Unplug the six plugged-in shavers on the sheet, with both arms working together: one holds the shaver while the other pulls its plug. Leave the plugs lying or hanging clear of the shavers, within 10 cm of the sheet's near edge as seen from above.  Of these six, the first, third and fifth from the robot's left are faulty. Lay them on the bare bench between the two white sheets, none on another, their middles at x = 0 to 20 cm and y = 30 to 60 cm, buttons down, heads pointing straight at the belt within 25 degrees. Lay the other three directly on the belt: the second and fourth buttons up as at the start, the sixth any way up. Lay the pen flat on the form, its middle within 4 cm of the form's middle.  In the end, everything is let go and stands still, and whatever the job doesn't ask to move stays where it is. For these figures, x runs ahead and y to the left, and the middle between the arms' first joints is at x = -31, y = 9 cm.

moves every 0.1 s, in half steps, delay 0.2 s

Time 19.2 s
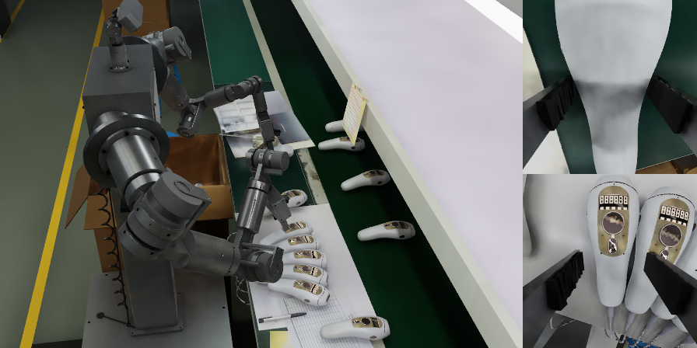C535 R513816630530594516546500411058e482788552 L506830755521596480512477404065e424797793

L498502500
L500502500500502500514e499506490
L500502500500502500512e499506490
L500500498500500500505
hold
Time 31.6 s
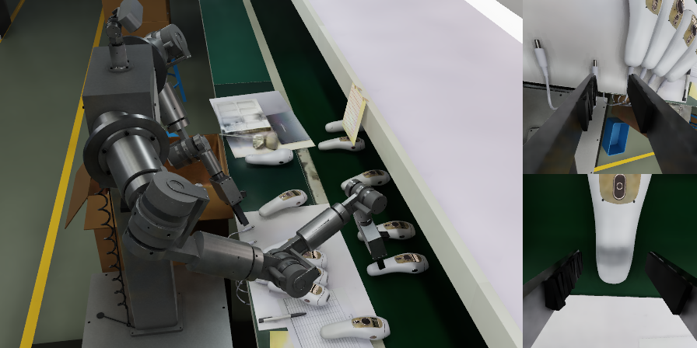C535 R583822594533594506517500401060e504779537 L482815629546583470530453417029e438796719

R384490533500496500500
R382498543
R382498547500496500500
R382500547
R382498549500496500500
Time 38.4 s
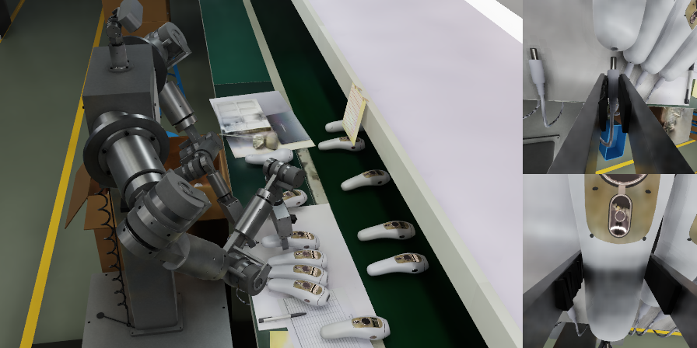C535 R514826618514599504523500403050e472792553 L487824611546583467527452416009e448788712

Re510496499
hold
hold
hold
hold
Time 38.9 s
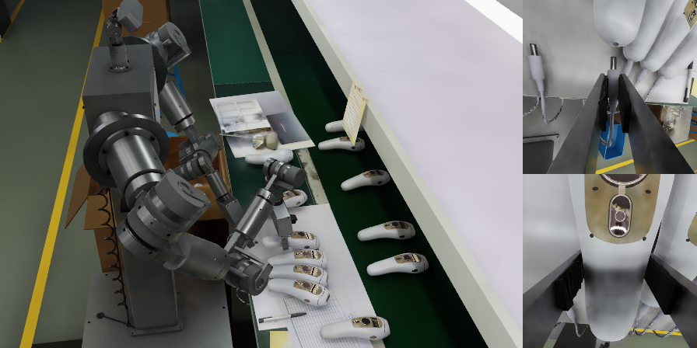C535 R514826618514599504524500403050e473792553 L487824611546583467527452416009e448789712

hold
R502496500
R506492501 L500502500
R518476503 L502512502
R529460506 L503522505
R537448508504500501490 L508532511e509504520
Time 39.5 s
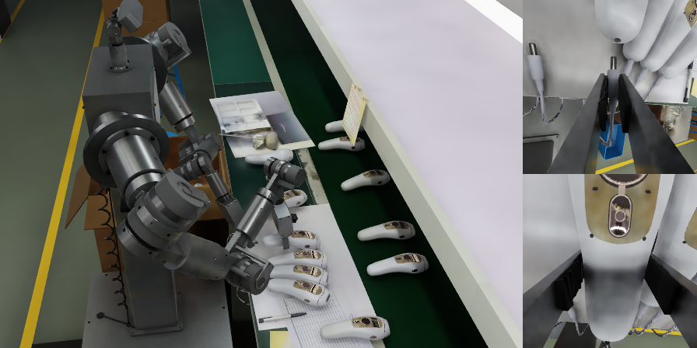C535 R516824618514599503523500403050e475790554 L487825611546583467527452417009e448789713

R541442508508500501490 L512538518e510506526
R534442503528504502490 L508526513
R522440499548506503490 L503514507
R514446490560508505490 L502506502500500500520
R506448485566510506490 L500502500500500500520
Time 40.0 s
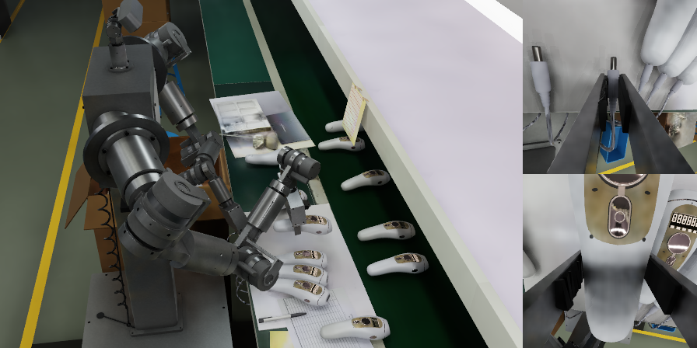C535 R524808620512596525521522405050e478789552 L489832614546583467527452417009e449790716

R503462482568510506490 L500500500500500500506
R503474482568510506490
R501490478566510508490 L500482502e514492502
R499502480566508508490 L499464506e520490503
R498504484566508508490 L504436513484506498500
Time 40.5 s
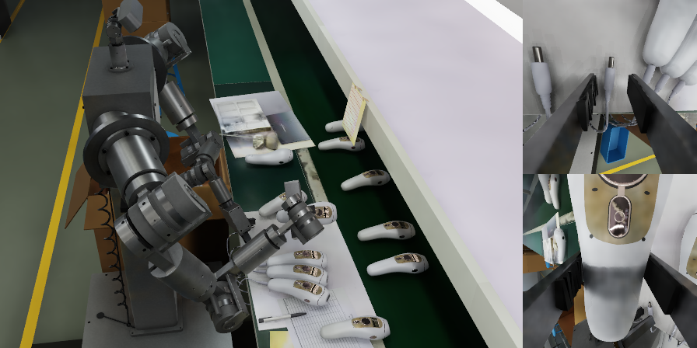C535 R526797616513560579512578439050e459801537 L489831614546583467527452417029e450791720

R498504490568510508490 L503416521470512498500
R497504493560508507490e411496515 L534410531450518495500
R496504497551506508490 L562406531432524492500
R498500500532506505490 L591422538428524493500e487518672
R498502500514502502490 L614434535426524493500e498494649
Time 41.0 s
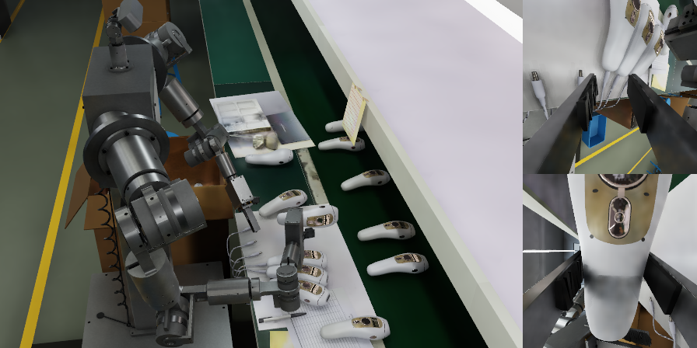C535 R526796614518504598504600495050e435805533 L495807619541560431513422439029e455792741

L613462531436522495540
L575488523464510495540
L567496514470510496525
L555494510470512498511
L569500522482504495500
